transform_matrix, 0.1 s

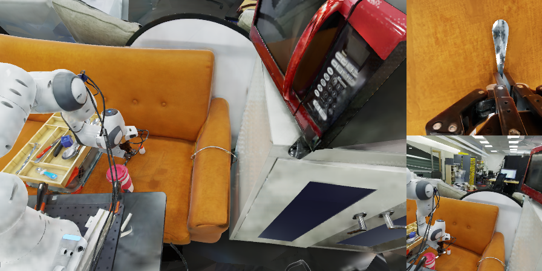R 514 -12 62, -8 3 -100, 34 94 0, 7. Camera -125 -418 1092, 61 -2 -80, -3 -100 0
matrix: -0.939 0.337 -0.075 0.514 0.336 0.942 0.027 -0.012 0.080 0.000 -0.997 0.062; gripper: 0.007

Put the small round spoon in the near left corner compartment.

matrix: -0.943 0.323 -0.087 0.510 0.322 0.947 0.026 -0.006 0.090 -0.004 -0.996 0.077; gripper: 0.000
